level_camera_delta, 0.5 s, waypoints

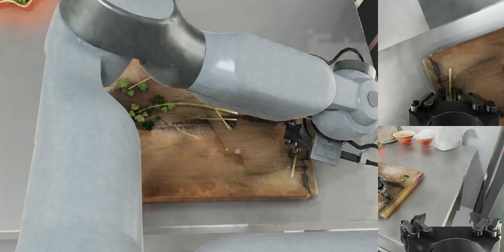R 628 696 347, -36 60 72, 89 -1 45, 89. L 342 836 409, 13 98 15, -96 8 27, 17. Camera 874, 14 87 47, 99 -16 0

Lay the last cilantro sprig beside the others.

L500500500500500500483
